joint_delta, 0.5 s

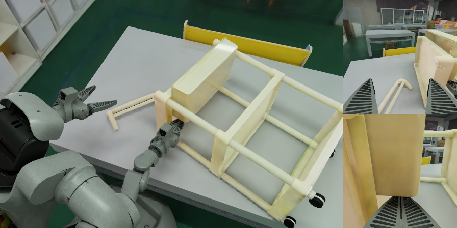R joints -71 4 -23 -95 -8 -2 -14, 544 -1 164, 95 15 -27, 15 -99 -1, 0. L joints 129 -3 -8 -164 -6 17 -5, 336 260 350, 93 1 -37, 2 -100 2, 119. Camera -20 -412 1243, 43 36 -83, 64 -77 0

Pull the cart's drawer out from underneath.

R476493491420488465507500
